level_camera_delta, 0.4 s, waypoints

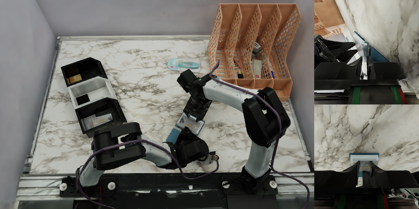R 155 920 454, 13 97 19, 87 -1 -50, 34. L 122 932 389, 40 56 72, -30 83 -48, 15. Camera 955, 0 87 49, 100 0 0

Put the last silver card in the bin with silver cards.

R503509498497500498501 L503498501500500498499
